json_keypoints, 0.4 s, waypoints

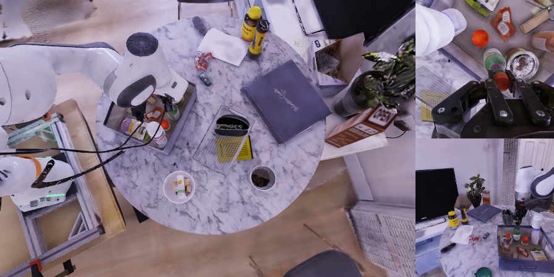R 510 54 179, 0 1 -100, 18 98 1, 25. Camera 500 -288 942, 10 20 -98, 90 -44 0
{"arm": {"points": [510.2, 53.5, 298.7, 506.1, 32.1, 178.6, 514.2, 76.2, 178.8]}}

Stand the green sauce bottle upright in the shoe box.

{"arm": {"points": [511.2, 56.3, 284.7, 511.6, 46.9, 164.6, 515.8, 66.8, 164.8]}}
